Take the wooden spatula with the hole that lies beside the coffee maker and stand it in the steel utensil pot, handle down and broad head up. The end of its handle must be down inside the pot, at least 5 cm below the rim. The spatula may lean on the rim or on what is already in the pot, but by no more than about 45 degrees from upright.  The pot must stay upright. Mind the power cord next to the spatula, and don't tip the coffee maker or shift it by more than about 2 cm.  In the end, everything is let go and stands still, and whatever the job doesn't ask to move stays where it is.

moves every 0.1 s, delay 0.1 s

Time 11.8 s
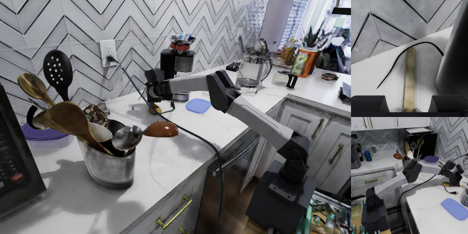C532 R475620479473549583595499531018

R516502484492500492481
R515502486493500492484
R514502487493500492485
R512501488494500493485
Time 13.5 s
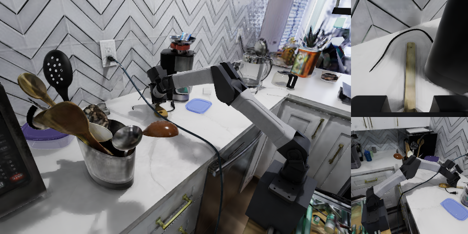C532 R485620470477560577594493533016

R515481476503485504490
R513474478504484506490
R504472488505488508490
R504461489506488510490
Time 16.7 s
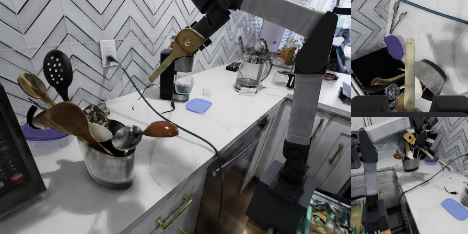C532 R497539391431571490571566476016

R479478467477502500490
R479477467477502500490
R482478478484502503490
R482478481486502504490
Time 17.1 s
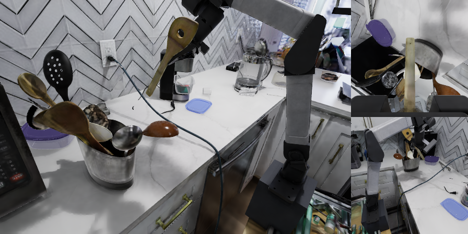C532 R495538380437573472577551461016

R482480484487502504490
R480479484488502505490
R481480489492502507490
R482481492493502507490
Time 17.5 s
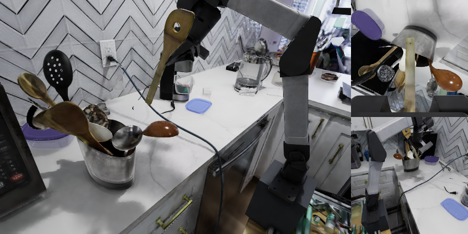C532 R494537373441571462579540453016

R482481494495502507490
R481481494495501508490
R481482493496501508490
R482482494496501508490
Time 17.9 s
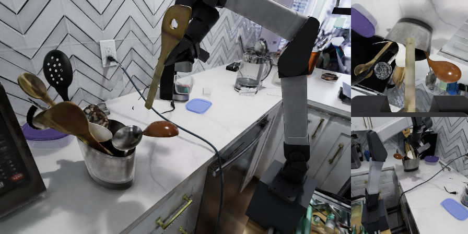C532 R493536370443570457579534449016

R482482495497501508490
R481482495497501509490
R482483498499501510490
R483484500500501510490
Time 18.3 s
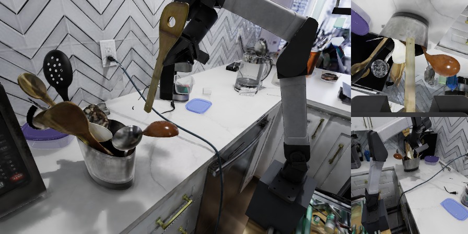C532 R492535367444568453580529447016

R484485503502501510490
R484486504503501510490
R484486504503500511490
R484486504503500511490
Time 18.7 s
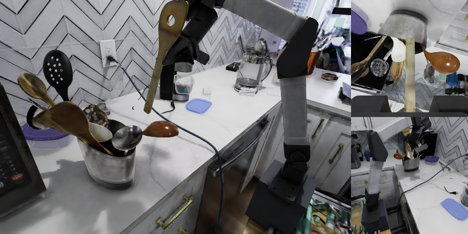C532 R492535367444568452580527446016

R484486504504500511490
R485487505504500510490
R488490505504500509490
R491493505503500507490
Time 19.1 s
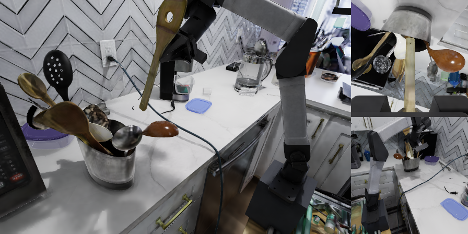C532 R490532367441565453578532447016

R494497504502500504490
R497499502
hold
hold
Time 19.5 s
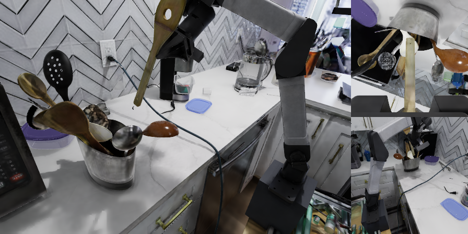C532 R488531368438563454577536447016

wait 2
R498503496
R495505492
R491509485499499499490
R489513480499498498490
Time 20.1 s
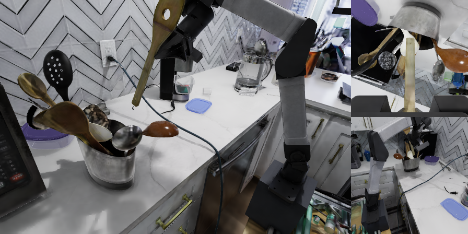C532 R486532366439563453577536448016

R488512479500498498490
R487509480500499499490
R486512482500499499490
R485517484500500497490
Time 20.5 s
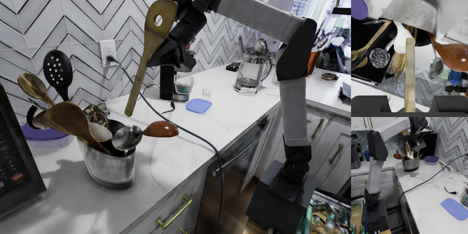C532 R483535358441562448580534451016

R485522488500500496490
R485525493500501495490
R485532499500501493490
R485536503500502491490
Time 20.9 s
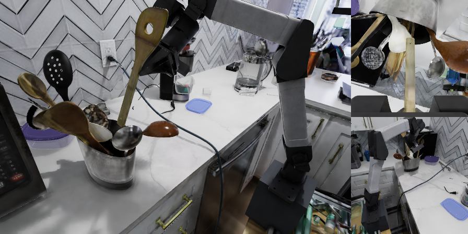C532 R479539353444563446582531452016

R486538504500501490490
R488538504500501490490
R489536503500501491490
R491534503500500492490
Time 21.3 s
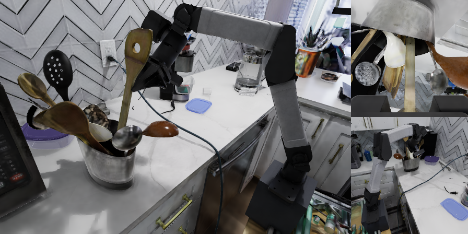C532 R474551355450566444584522451016

R492534503500500493490
R492536504500500493490
R492536504500500493490
R493537504500499493490
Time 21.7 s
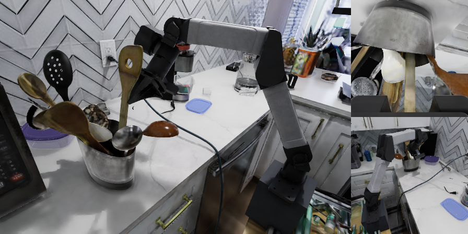C532 R472558355454568443585516451016

R495535503500499494490
R496532503500499494490
R499521502501499497490
R499519502501499497490
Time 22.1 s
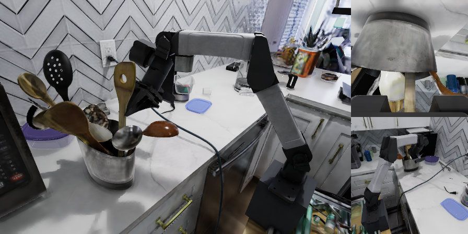C532 R469568356459569441586509451016

R499518502
R499520502
R500518502
R501517502501499497490
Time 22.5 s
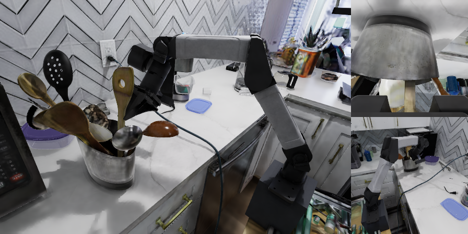C532 R468571356459570441587509451016

R500516502501499497490
R500517502501499497490
R500516502
R500514502501499498490
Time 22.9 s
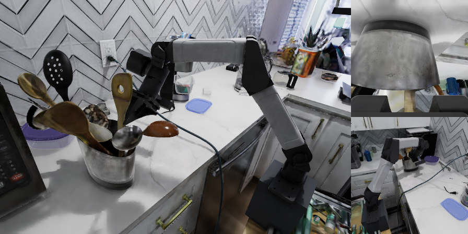C532 R468575356461570440587507451016

R501510502
R502509501
R502507501
R502506501
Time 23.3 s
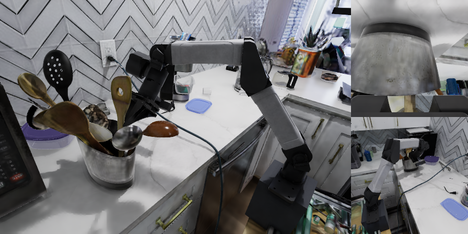C532 R467576357461570440587506451016

R502506501
R502506501
R502506501
R502506501
R502506501
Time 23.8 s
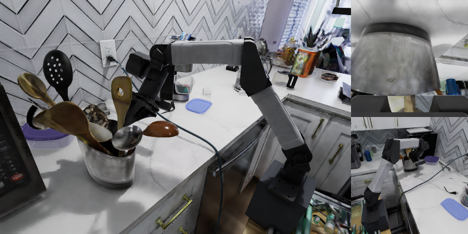C532 R468576356462570440587507452016

R501504502
R500502502
R500501502
hold
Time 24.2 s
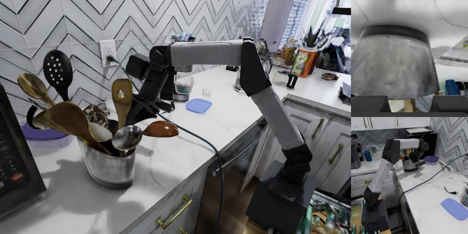C532 R468578356463571440588506452016

hold
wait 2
R500498500500500500523
R500499500500500500523
R500498499500500500522
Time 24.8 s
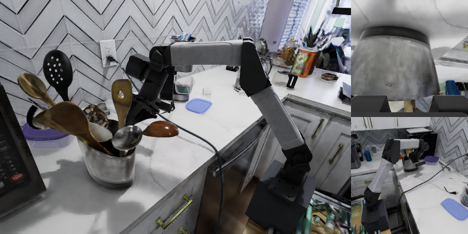C532 R468578357463571441588506452036

hold
hold
hold
hold
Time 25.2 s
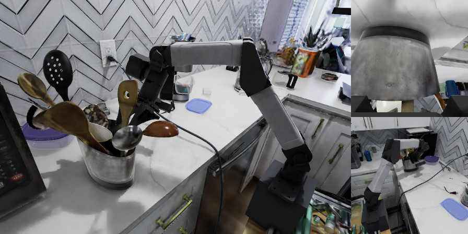C532 R468578357462571441588506452039

R501499501
R501498502
R504495508500500500506
R507491512500500500506
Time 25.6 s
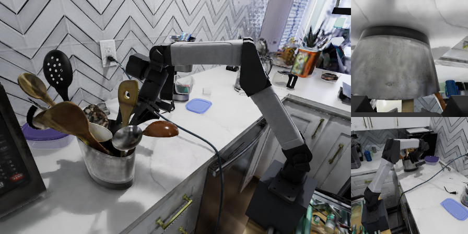C532 R468577357463571441588506452040

R511487520500500500511
R515487524500500500506
R519486528500500501510
R521487527500499502506
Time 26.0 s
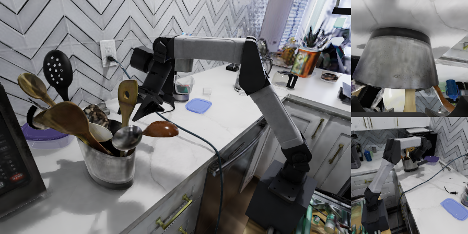C532 R471572365461572443587508451052

R519487523500498503505
R516484518501497504507
R514483513501497505507
R512486509500497505500
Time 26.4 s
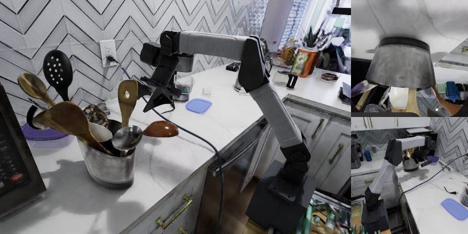C532 R476569373459572445586511451064

R511490506499498503500
R509489506499498504500
R508488505499498504500
R507486505499499504500
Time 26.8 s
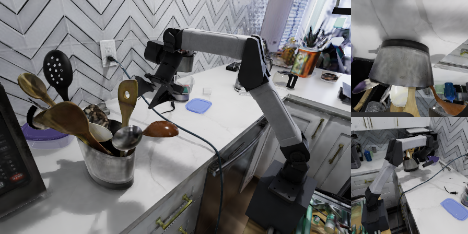C532 R478569376459572445587512452064

R506486505499499504500
R506486505499499504500
R505488503499499504500
R503490500499499503500
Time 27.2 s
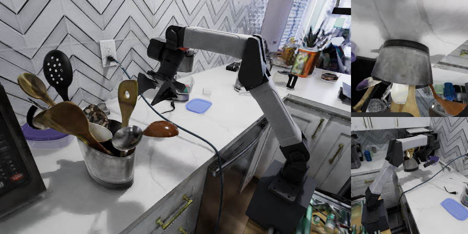C532 R479567379458572445587514452064

R502493498498499503500
R502492497498499503500
R501492497498499503500
R501493498499499503500
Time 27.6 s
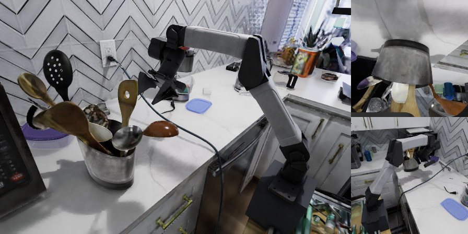C532 R480567379458572445587515452064

R501493498
R501494499
R501495499
R501496500
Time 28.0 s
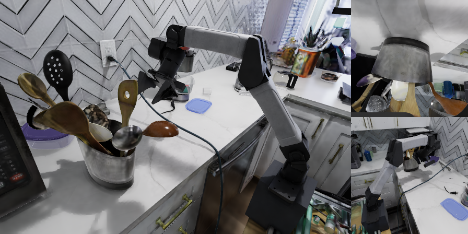C532 R480566378457571444587515453064

R501497500
R501497500
R501497500
R500498500
